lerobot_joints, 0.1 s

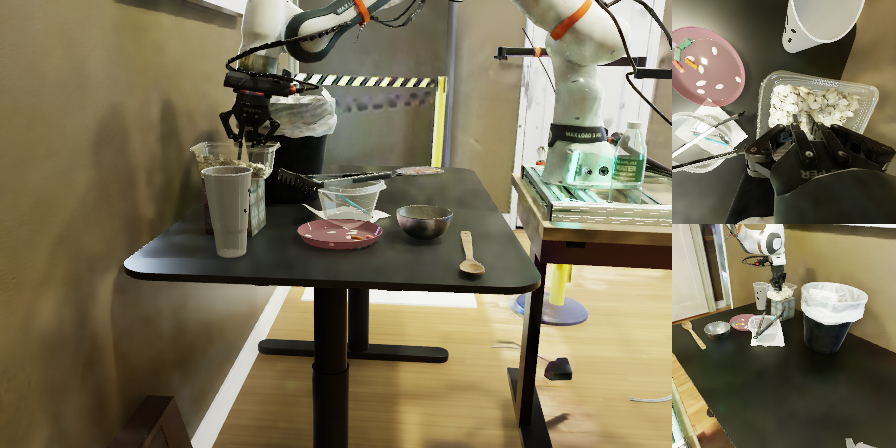R joints 18 50 1 -72 -3 132 97, 751 261 178, 16 3 -99, 96 24 17, 21. Camera 328 1552 388, 16 -95 -27, -99 -17 0
{"j1.pos": 18.3, "j2.pos": 50.2, "j3.pos": 1.4, "j4.pos": -72.4, "j5.pos": -3.0, "j6.pos": 131.7, "j7.pos": 96.7, "grip.pos": 24}

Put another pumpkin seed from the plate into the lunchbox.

{"j1.pos": 18.2, "j2.pos": 48.6, "j3.pos": 1.8, "j4.pos": -73.8, "j5.pos": -1.7, "j6.pos": 131.2, "j7.pos": 95.2, "grip.pos": 25}
